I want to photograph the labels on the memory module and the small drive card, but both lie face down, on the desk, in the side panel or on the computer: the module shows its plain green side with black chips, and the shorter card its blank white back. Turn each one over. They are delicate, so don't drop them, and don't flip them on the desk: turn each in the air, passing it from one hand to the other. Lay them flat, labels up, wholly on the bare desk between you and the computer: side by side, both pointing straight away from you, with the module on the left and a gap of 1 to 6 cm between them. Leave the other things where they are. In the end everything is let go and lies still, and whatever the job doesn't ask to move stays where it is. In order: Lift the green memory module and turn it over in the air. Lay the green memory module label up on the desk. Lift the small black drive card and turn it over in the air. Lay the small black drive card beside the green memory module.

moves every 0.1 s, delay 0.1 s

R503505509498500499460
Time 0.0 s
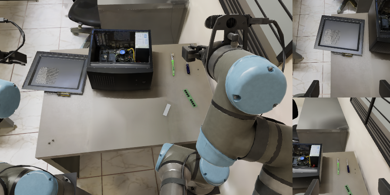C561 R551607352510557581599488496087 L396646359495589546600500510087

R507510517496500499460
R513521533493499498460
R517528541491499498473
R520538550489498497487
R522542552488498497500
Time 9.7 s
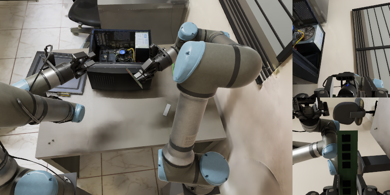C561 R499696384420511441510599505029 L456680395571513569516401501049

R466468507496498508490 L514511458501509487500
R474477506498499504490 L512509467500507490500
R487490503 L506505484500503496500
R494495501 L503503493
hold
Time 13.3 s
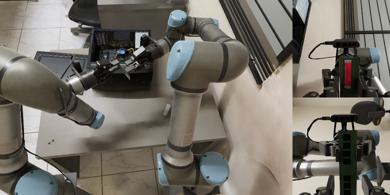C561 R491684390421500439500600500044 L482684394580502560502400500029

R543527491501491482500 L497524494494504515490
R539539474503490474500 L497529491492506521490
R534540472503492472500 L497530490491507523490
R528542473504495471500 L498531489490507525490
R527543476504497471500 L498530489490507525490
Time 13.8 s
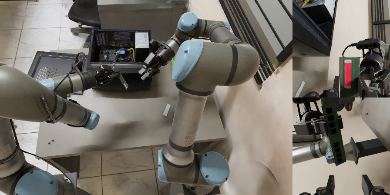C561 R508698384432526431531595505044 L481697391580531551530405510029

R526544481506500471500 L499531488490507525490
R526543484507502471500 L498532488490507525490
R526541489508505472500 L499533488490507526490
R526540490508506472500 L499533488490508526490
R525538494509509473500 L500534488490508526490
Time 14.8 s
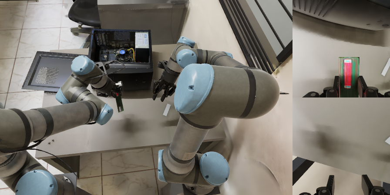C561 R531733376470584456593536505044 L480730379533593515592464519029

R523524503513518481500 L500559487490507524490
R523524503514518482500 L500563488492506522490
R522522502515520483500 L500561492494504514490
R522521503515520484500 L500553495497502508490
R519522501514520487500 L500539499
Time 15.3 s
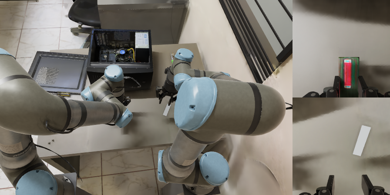C561 R543745377490598484598506479044 L480758374501600500599499512029

R517523499514518489500 L500531499
R512524497510513493500 L499520500
R507524495506508496500 L499516500
R503516496502503499500 L499510500
R502507497 L499508500
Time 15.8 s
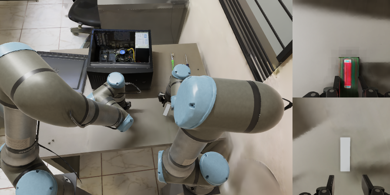C561 R547754376500600500592500462044 L480768374501600500599499512029

L499505500
L499505500
L499503500
hold
hold
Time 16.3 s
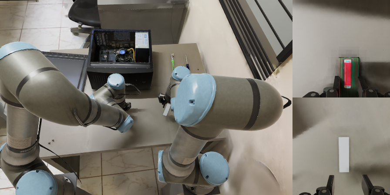C561 R548755376500600500592500461044 L480770374501600500599499512029

hold
R499510502 L499500500500500500517
R497519503 L500499500500500500517
R497530504 L500493500500500500517
R497532502 L500487500500500500511
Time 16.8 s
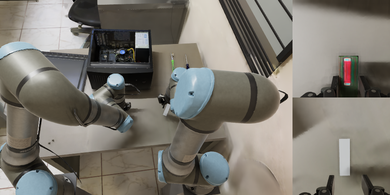C561 R548759377500600500592500461044 L480770374501600500599499512041

R498529501 L503473503501499498500
R498522500 L506463507502498496500
R499515500 L512459518505492489500
R499512499 L516462526508488483500
R499508499 L518466532510485477500
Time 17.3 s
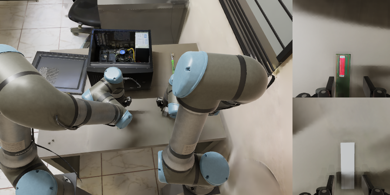C561 R547770378500600500592500461044 L483756379511599506597488520046

R499507499 L516468531510485477500
R499505500 L512467530510486476500
R499504500 L509465529510486476500
R499502500 L505462526510488476500
L502461524510488476500
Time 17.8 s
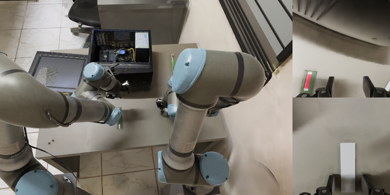C561 R547772377500600500592500461044 L488742391541588525582453534046

L498457520511490476500
L494455518511490475500
L490450512512492475500
L486449508512492475500
L482445499514494476500
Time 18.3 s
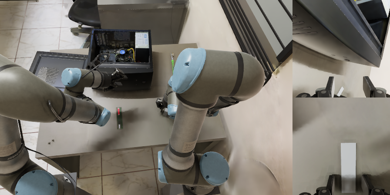C561 R547772377500600500592500461044 L486721399565561546551420533046

L478444494514495476500
L475443484515498476500
L472444478516499477500
L474450472515500480500
L476456470514500483500
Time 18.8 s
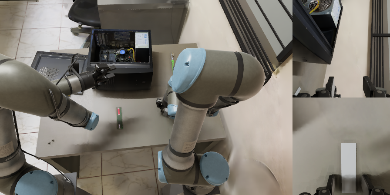C561 R547772377500600500592500461044 L475696394578521560516402513046

L484469475510501488500
L489477480508501491500
L495489490504501496500
L498495496
hold
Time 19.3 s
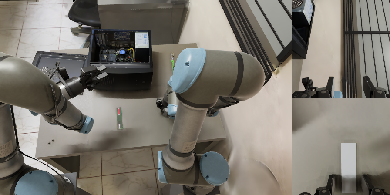C561 R547772377500600500592500461044 L469684385580500560500400500046

hold
hold
hold
R500500500499500499460
R500500500499500499460
R501500499499500499460
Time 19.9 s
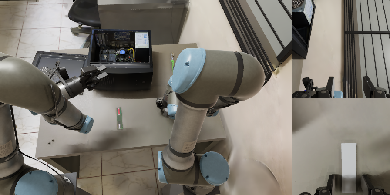C561 R547772378500600499592499461029 L469684385580500560500400500046

R501500499500500500470
R500500499500500500479
R500500499500500500479
R500500499500500500479
hold
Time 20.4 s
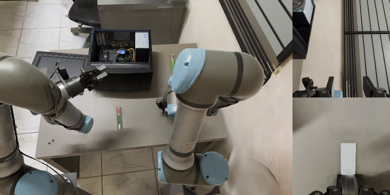C561 R547772378500600500592500461021 L469684385580500560500400500046

hold
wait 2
R500490500
R500480500
R498468501499498505490
R496464501499495510490
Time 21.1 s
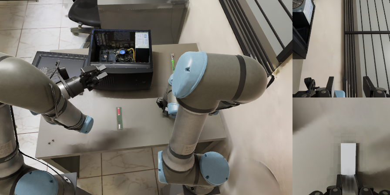C561 R547768377500600499592500462020 L469684385580500560500400500046

R493466502498493514490
R492472503499493514490
R490477503498493514490
R490478503498493514490
R489479502498493514490
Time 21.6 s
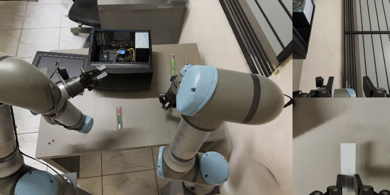C561 R543755378479598495594519471020 L469684385580500560500400500046

R489480503499493514490
R488480502499493514490
R488480503498492515490
R488479502498492515490
R487480503498493515490
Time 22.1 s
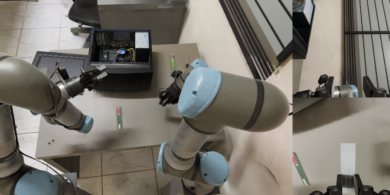C561 R538746378458590489590539481020 L469684385580500560500400500046

R486480502498493515490
R486480503498493515490
R485479503498492515490
R484479503498492516490
R483478503498491516490
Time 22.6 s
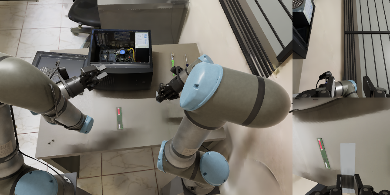C561 R531737380440577481580559490020 L469684385580500560500400500046

R482478502497492517490
R481476503497491517490
R479475502497491518490
R477473503498490518490
R476472503497490519490
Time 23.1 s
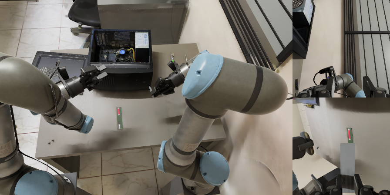C561 R523727381425558469562579497020 L469684385580500560500400500046

R473469504497489521490
R471467504497489522490
R465460505497488524490
R461455506497487525490
R456450506497487525490
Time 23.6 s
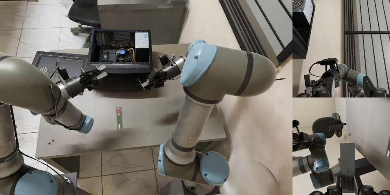C561 R509712383416528453531595501020 L469684385580500560500400500046

R454448506497488523490
R456450506497491517490
R460453506498493512490
R470464504499497506490
R478472503499498504490
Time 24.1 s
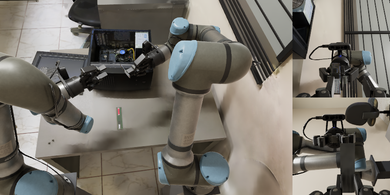C561 R489688386420502440502600501020 L469684385580500560500400500046

R489486501
R495492500
hold
hold
L507500505
L513499511
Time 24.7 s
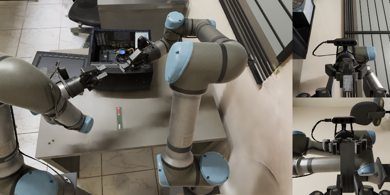C561 R486685387420500439500600500020 L469684385580500560500400500046

L520499517
L522500518501500500500
L521501516
L517502513
L511502509
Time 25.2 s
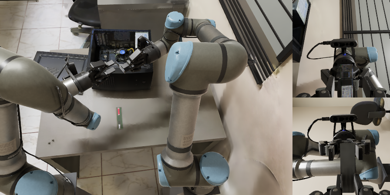C561 R486685386421500439500600499020 L478683391580499560500400498046

L509502507
L506502505
L505502505
L502502503
L501502502
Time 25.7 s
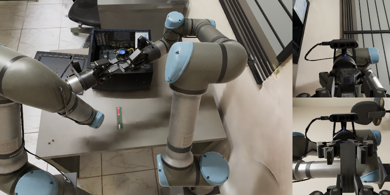C561 R486685386421500439500600499020 L481683394580499560500400498046

L500503500
L500502500
hold
L500501500499500500460
L500501500499500500460
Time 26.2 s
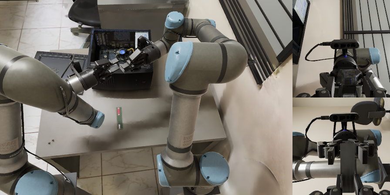C561 R486685386421500439500600499020 L481683394580499560500400498046

L500500500500500500460
L500499500500500500471
L500500500500500500479
L500500500500500500479
R500500501500500500520 L500500500500500500479
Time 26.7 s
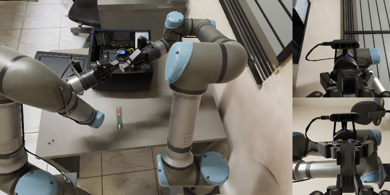C561 R486685386421500439500600499020 L481684394580499560500400499021

R501500501500500500520
R506500505500500500520
R511501508500500500514
R523501518 L500506499499501503490
R532502525 L499512498498501506490
